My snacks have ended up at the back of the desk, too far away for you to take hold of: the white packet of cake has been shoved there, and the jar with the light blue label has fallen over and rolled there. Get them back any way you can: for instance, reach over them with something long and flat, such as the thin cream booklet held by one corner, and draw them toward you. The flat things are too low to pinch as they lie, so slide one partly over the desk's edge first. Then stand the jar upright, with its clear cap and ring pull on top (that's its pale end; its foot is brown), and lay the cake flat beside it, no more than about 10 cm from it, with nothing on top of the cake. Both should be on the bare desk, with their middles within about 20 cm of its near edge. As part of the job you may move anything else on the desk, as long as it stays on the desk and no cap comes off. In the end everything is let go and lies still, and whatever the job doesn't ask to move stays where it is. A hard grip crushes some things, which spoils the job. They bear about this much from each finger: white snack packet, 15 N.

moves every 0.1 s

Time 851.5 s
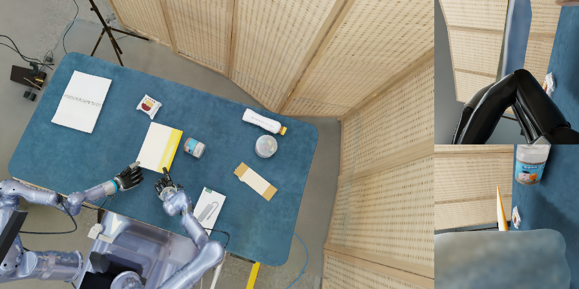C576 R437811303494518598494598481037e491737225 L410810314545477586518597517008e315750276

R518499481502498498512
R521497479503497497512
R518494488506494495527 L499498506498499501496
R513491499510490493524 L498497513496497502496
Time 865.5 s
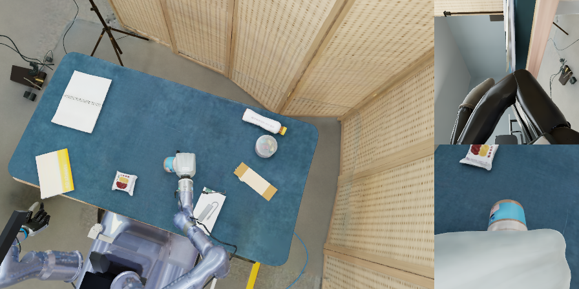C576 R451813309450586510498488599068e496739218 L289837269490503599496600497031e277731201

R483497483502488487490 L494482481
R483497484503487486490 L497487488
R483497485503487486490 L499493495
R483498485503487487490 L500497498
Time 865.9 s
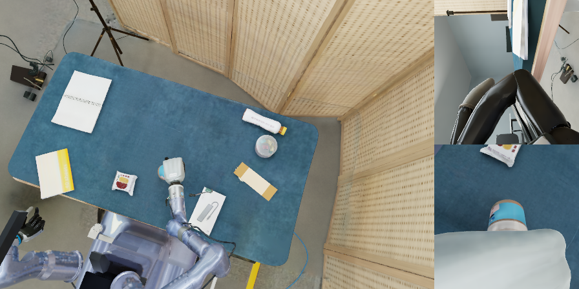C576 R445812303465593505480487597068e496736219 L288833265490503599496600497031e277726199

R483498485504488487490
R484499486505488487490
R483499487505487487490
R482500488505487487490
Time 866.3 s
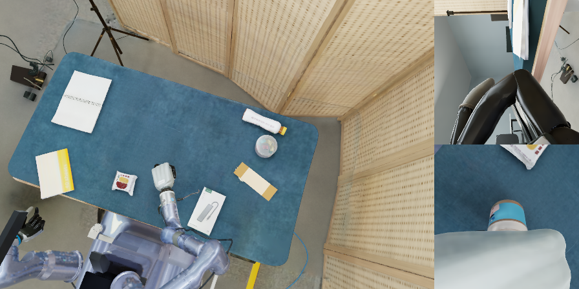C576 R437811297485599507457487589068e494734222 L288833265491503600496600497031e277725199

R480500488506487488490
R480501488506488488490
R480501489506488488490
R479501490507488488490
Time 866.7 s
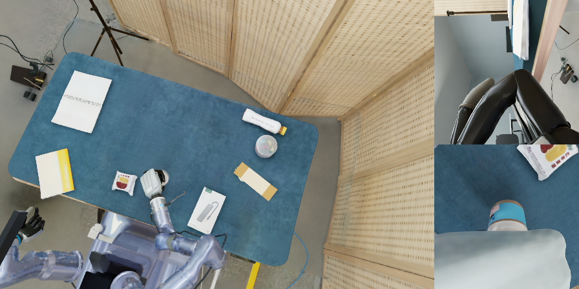C576 R430811293500599514441489580068e491735226 L288833265491503600496600497031e277725199

R479502490508488488490
R478502489507488489490
R478502490508488489490
R477502492508488488490
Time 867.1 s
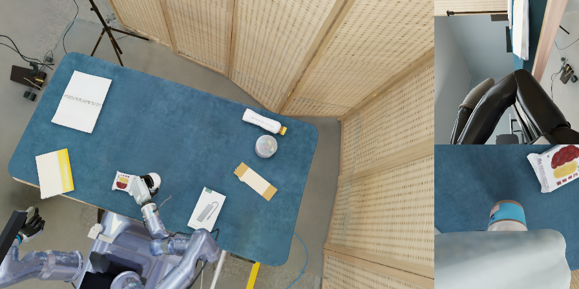C576 R421812289516595529425493566068e486739230 L288833265491503600496600497032e277725199

R476504491508488488490e482510514
R476503492509488489490
R478507492509489490490
R480509493508491492490
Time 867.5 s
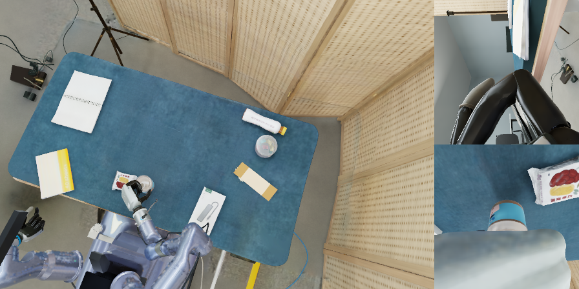C576 R412814286525586544415498552068e479744234 L288833265491503600496600497032e277725199

R488507495504495496490
R494509498502497498490
R498512500
R496514497500499499490
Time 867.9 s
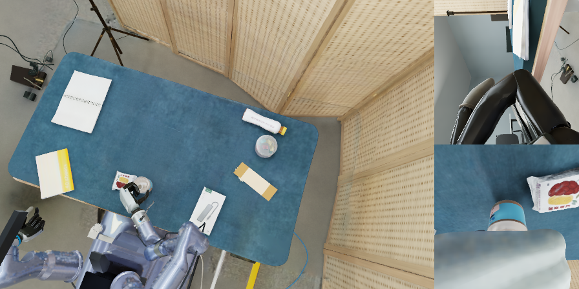C576 R410818286526584547413500549068e477748235 L288833265491503600496600497032e277725199

R497512497501499499490
R498509498
R499508499
R499508499
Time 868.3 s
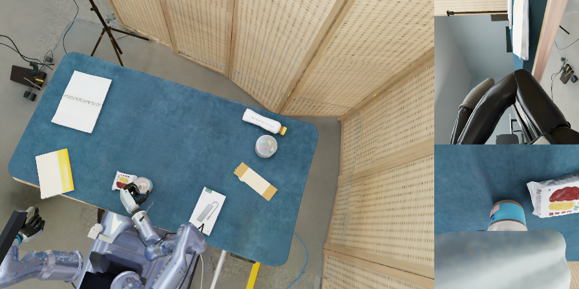C576 R409821285527583548412500548068e475751234 L288833265491503600496600497032e277725199

R499509498
R499508498
R499505498
R499502498
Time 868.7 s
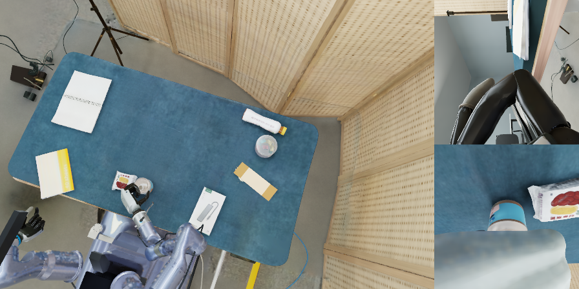C576 R409823285527583548412500548068e475753234 L288833265491503600496600497032e277725199

hold
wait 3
R500503499
R500504500
R500503500500500500540
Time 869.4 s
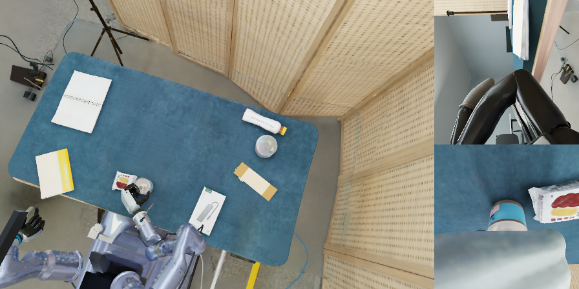C576 R409824285526583548412500548068e475753233 L288833265491503600496600497032e277725199

R500501500500500500540
R500501499499500500530
R500501500499500500508
hold
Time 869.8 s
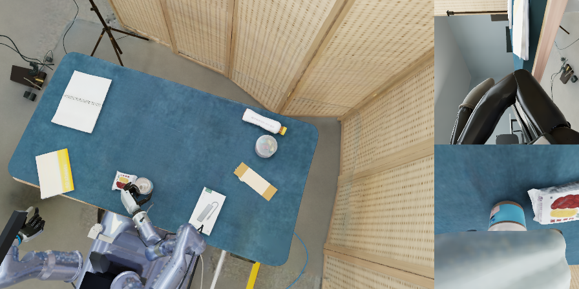C576 R409825285526584548412500548098e475753233 L288833265491503600496600497032e277725199

hold
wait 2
R499494498
R498488496
R496477492
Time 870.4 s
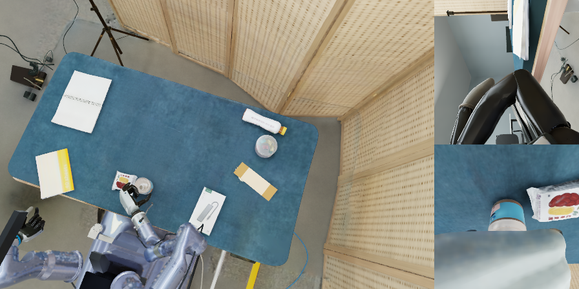C576 R408821283526584548412500548098e476751234 L288833265491503600496600497032e277725199

R495469490
R504469490
R515473491
R528483494
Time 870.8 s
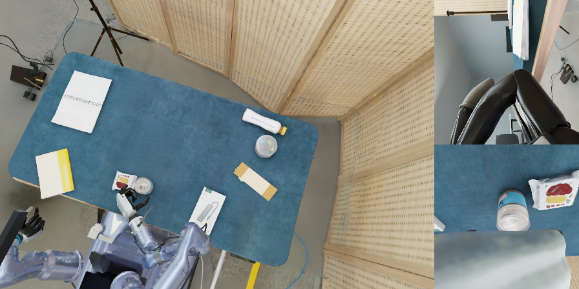C576 R411809279526584548412500548098e480743234 L288833265491503600496600497032e277725199

R534491497
R535495497
R533494497
R535495497
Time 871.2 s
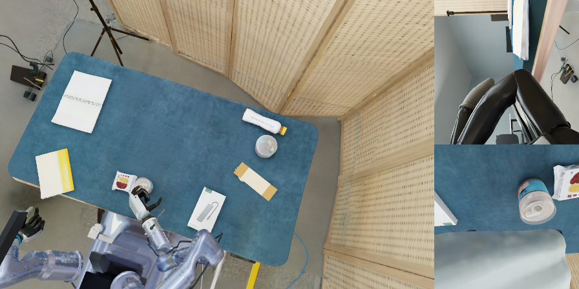C576 R425806278526584548412500548098e489734228 L288833265491503600496600497032e277725199

R536496497
R523498498
R520498498
R521497497
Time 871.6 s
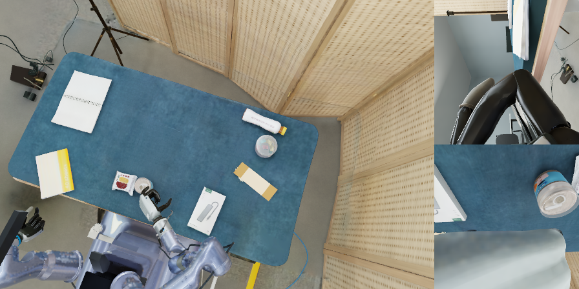C576 R436805278526584548412500548098e495727222 L288833265491503600496600497032e277725199

R523498498
R517498498
R514499498
R510499499
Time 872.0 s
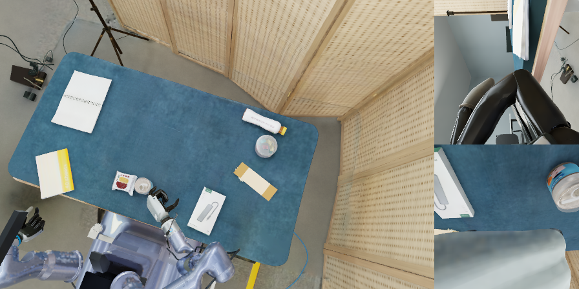C576 R442804277526584548412500548098e497723219 L288833265491503600496600497032e277725199

R508500499
R508500499
R508500498
R508499499
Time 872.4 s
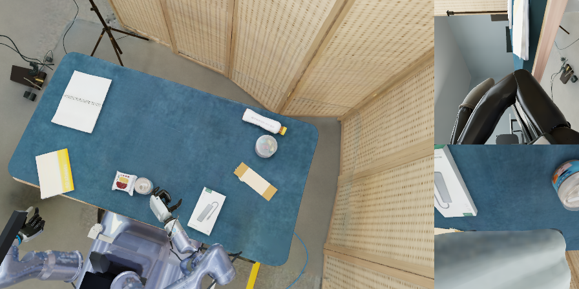C576 R445804277526584548412500548098e497722218 L288833265491503600496600497032e277725199

R508499499
R506499499
R503500499
hold
